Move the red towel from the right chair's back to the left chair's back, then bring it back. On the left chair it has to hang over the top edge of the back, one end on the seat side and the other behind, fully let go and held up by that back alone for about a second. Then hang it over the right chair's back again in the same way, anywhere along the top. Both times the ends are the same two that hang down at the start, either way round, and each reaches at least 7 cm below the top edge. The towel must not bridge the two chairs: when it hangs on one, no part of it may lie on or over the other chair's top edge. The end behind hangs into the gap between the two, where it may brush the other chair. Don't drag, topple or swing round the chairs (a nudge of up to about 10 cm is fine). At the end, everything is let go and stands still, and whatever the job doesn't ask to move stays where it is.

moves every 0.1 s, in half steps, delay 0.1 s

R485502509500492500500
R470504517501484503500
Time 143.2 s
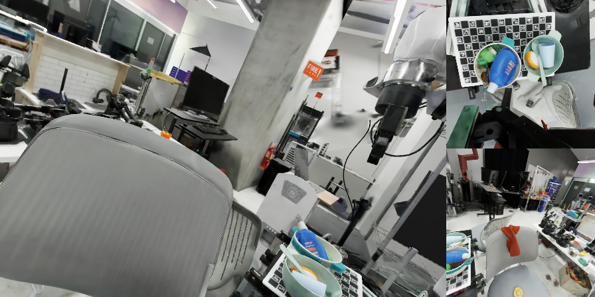C513 R590504362500597476438481424088e684430306

R446508532501468503500
R424508546503458503500
R432506543501464503500
R426506550500462500495
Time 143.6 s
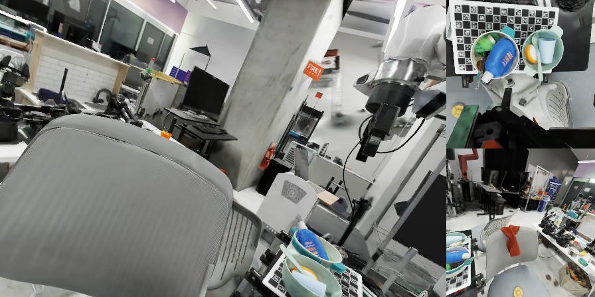C513 R584506365501597477449481416088e680426310

R423508557501458503495
R435502550502466501500
R429504553502462501500
R423506557503458503500
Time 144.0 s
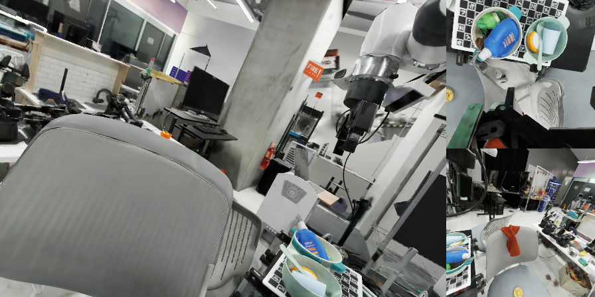C513 R575507370504597477465480409083e671421319

R436502548503466503500
R430506552501462503495
R422506554501458503495
R434504549503466503500
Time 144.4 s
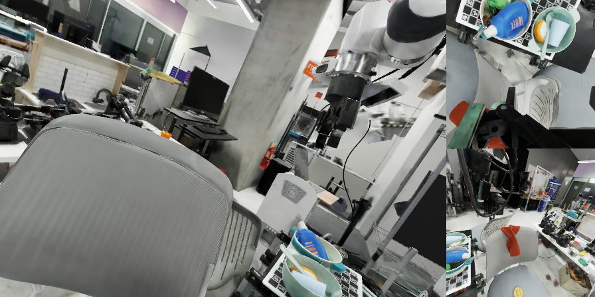C513 R567509375506597477482479404080e661418326

R427508554503462503500
R420510558503458503500
R435506550503466503500
R427510553503462503500
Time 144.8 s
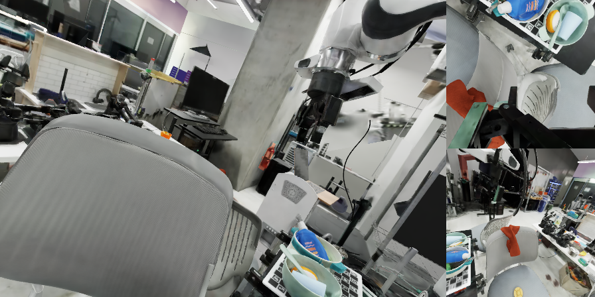C513 R558510380508597478500478402078e651417332

R421514556503458503500
R434510547503466503500
R427514553501462503495
R421520556501458503495
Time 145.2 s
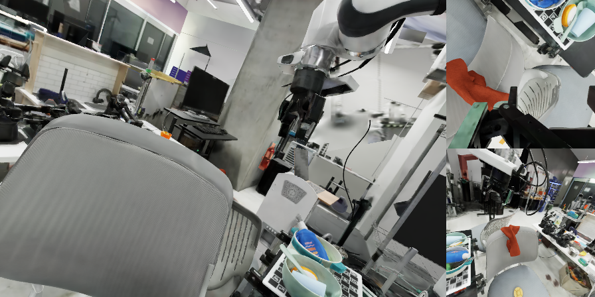C513 R549512385510597479518478404077e640417337

R436514548501466503500
R431522550501462503500
R426526552501458503500
R436520543501466503500
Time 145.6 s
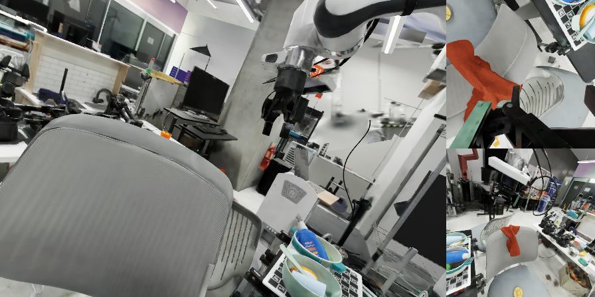C513 R541516391512597481535478409073e630419341

R431528545501464503500
R427536548501458503500
R437530541501464503500
R434540542501464503500
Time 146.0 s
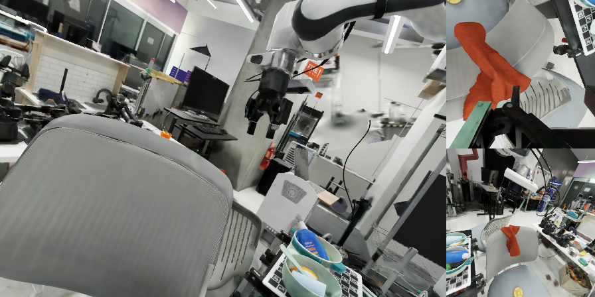C513 R533521395515597482551477417073e621422345

R435544541501464503500
R436546539500466504500
R448534531501474503500
R454528527501478503500
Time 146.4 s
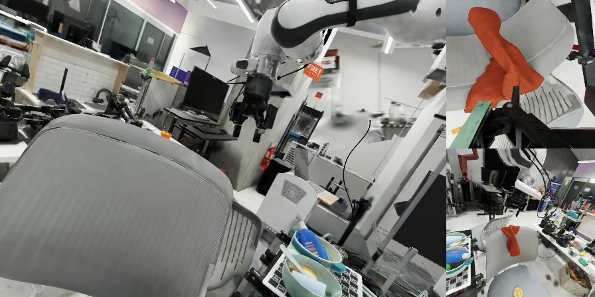C513 R526527399517597483564476427073e612426348

R459522527501480503500
R461518526503480503500
R465516524503482503500
R469514523503484503500
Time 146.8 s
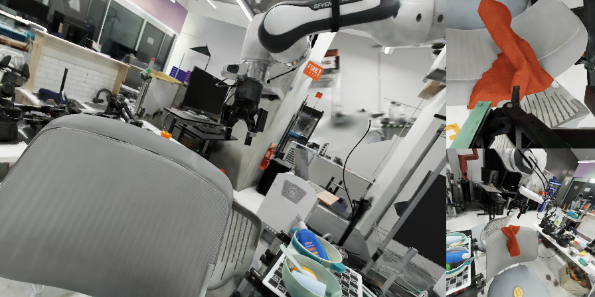C513 R522531401518597484570476433073e607430351

R472514522503486503500
R474512523503486503500
R474512523503486503500
R474512523501488503500
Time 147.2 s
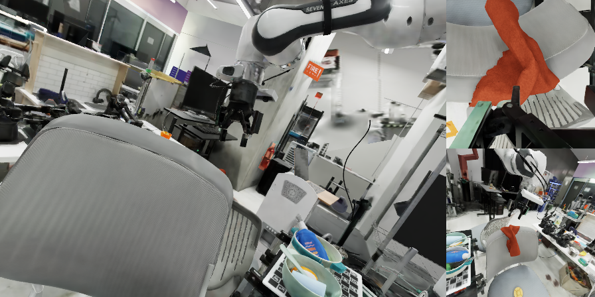C513 R520534402518597485574476437073e604432352

R477508520501490503500
R483504518503494503500
R486500516503496503500
R487498514
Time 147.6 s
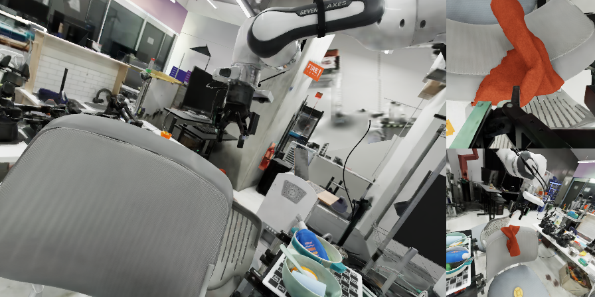C513 R519535403519597485575476439073e603433352

R487496514
R489496515
R491498511
R494500508
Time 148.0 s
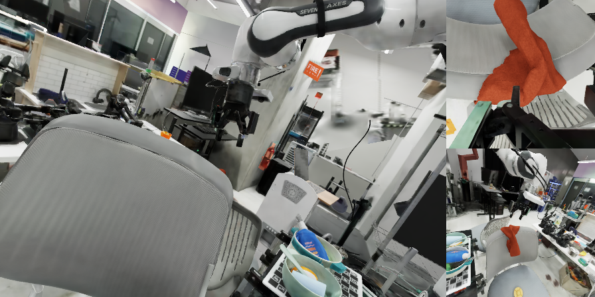C513 R518535404518597486576477439073e603433353

R496502505
hold
hold
hold
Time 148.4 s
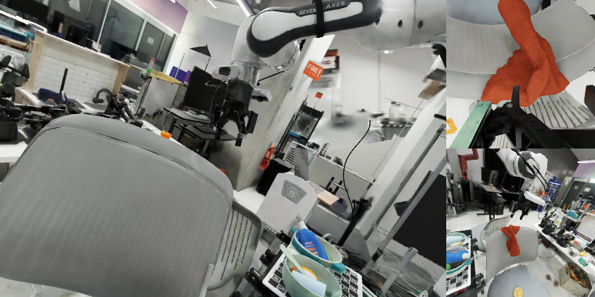C513 R517535405517598486577478440073e602434353

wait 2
R506528496501500498500
R512558492504500495500
R515570491506500496500
R519586487506500496500
R523586484506502496500
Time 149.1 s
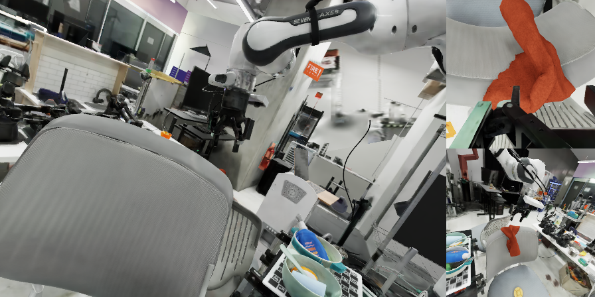C513 R517542406519598488577478441073e601435354

R524576482506502496500
R521552483504504495500
R518540484503504497500
R516534485503506497500
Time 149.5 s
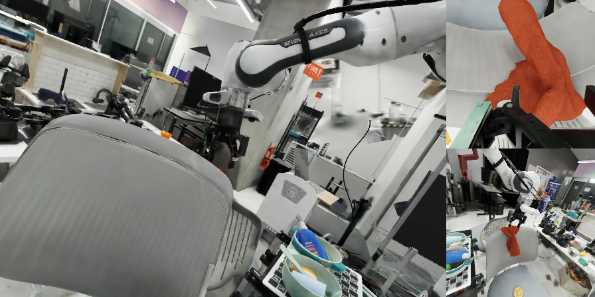C513 R519553405520597490578478441073e599437355

R517532488504506500500
R517532488503506499500
R517528488503506499500
R515524487503506499500
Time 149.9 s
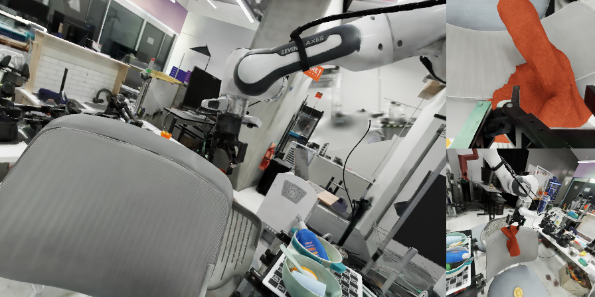C513 R520558404520597490578478441073e598438355

R515522487503506499500
R515520487503506499500
R515520487503506499500
R512516488503506499500
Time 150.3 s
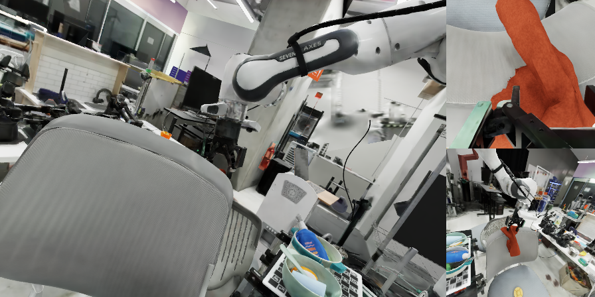C513 R521561404520597490578478441073e597438355

R512510488503506499500
R509506489503506499500
R509502489503506499500
R509502489503506499500
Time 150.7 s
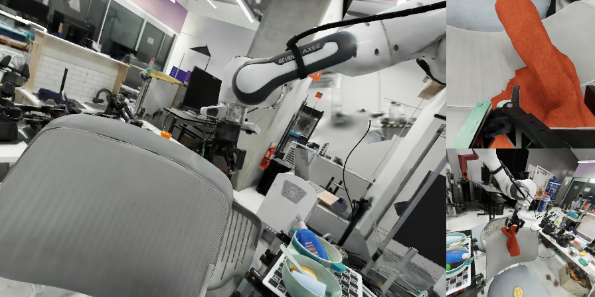C513 R521562404520598490578478441073e597438355

R509502489503506499500
R509500489
R508498493
R508494497
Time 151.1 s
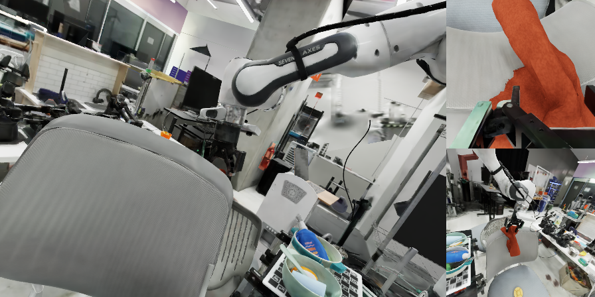C513 R521563403520597490577478439073e597438355

R507490499
R507490503
R505492503
R504496502
